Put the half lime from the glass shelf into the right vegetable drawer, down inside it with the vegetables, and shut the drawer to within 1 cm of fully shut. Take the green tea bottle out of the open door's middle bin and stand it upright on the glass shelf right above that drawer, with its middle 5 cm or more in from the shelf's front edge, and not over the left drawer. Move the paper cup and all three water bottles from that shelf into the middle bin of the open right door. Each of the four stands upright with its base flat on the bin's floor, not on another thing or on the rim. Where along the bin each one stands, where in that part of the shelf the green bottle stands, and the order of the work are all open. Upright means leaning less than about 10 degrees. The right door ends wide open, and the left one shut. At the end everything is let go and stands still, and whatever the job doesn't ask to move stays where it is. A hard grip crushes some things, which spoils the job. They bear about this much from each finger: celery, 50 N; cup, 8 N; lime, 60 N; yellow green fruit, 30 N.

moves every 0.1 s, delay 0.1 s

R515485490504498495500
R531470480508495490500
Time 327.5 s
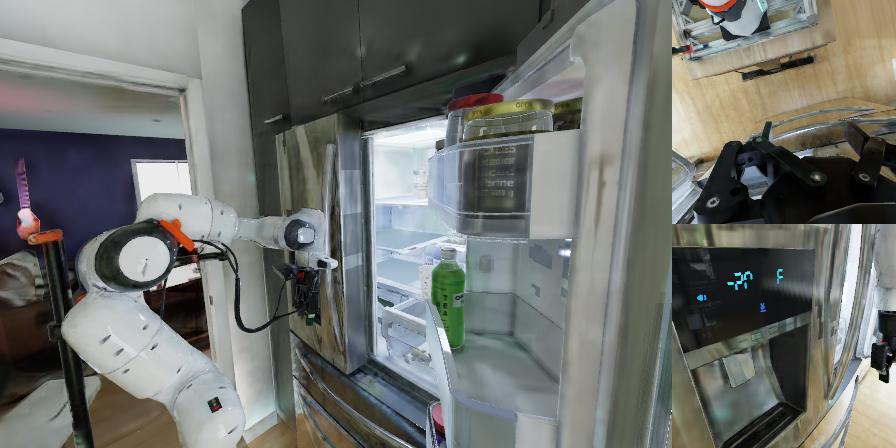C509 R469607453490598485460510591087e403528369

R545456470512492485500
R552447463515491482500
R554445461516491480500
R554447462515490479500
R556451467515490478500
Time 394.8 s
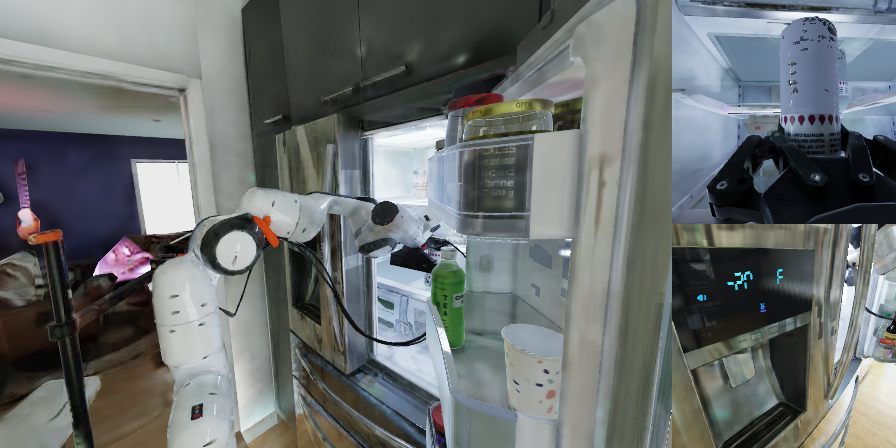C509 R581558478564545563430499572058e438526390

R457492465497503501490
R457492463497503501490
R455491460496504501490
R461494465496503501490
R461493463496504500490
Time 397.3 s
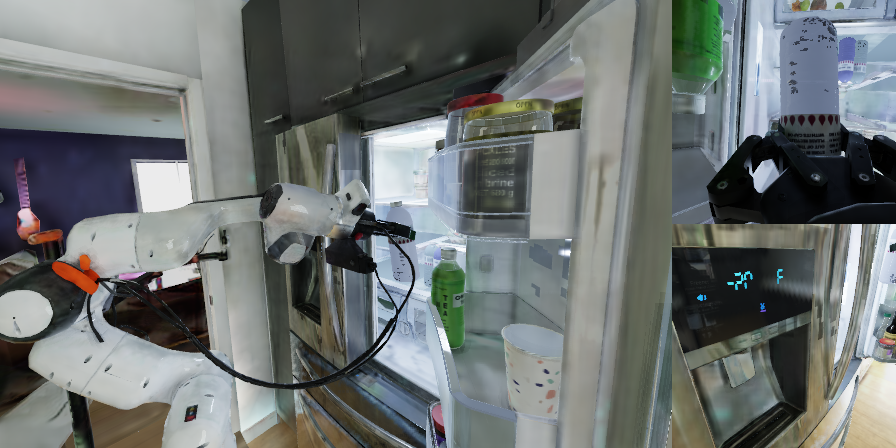C509 R539532418584528546450507586058e377542366

R479500455496505491490
R479498451496506490490
R481500459496505492490
R480500458496505492490
R480500457495505491490
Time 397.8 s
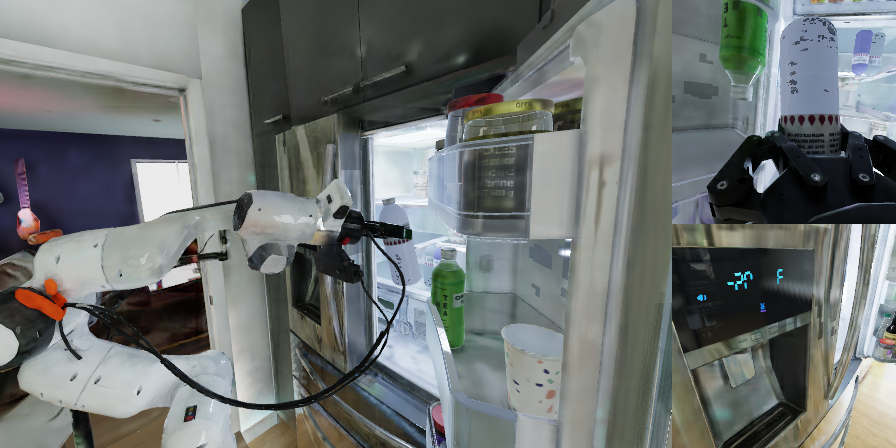C509 R534529405588521542455510589058e369549363

R479499453495505491490
R482501460495504492490
R482501459496504492490
R482502458496505491490
R482501454496506491490
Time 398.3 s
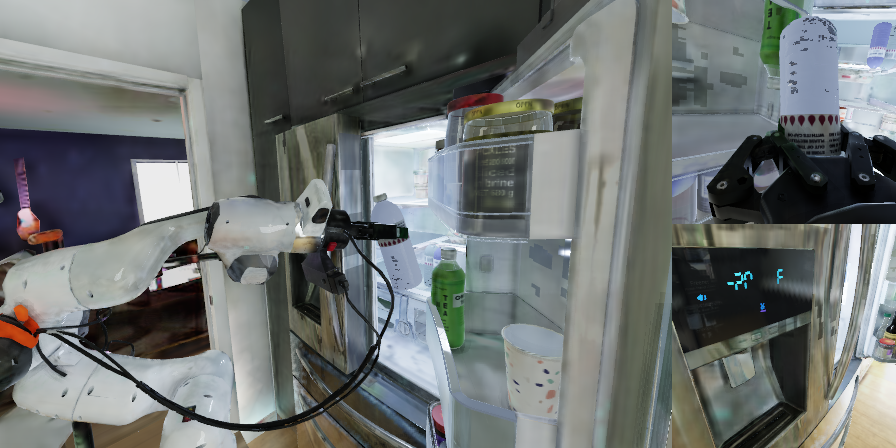C509 R529525391592514538460513591058e363556361

R484503462496505492490
R486504461496505492490
R489505459496506491490
R491505455496507491490
R492506464495505492490
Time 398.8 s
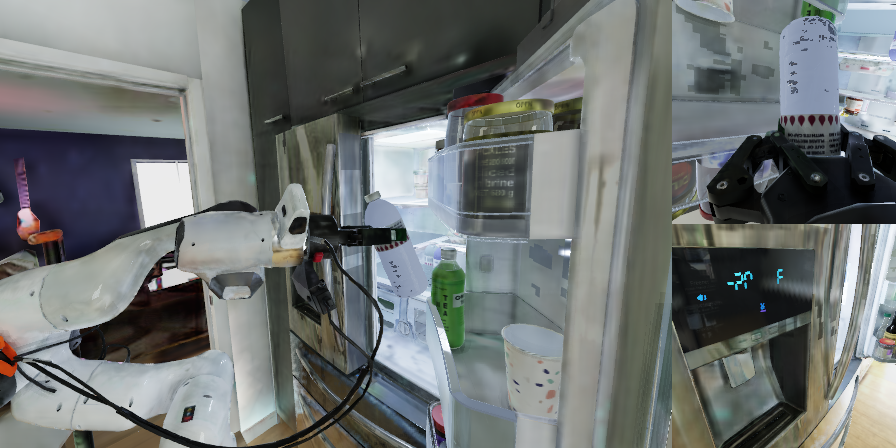C509 R525523375595505532468515594058e359563358

R495507465495505492490
R498508464496505491490
R501508461496505490490
R501508471496503492490
R504509473496503492490
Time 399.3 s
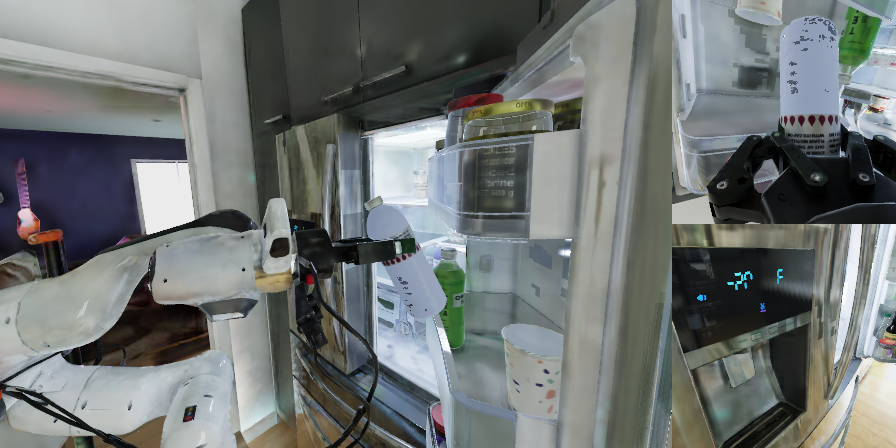C509 R525524357597496523478516596058e359566353

R507509473496503492490
R510509468496504491490
R508508477496503493490
R514511482496502495490
R520513486496502496490
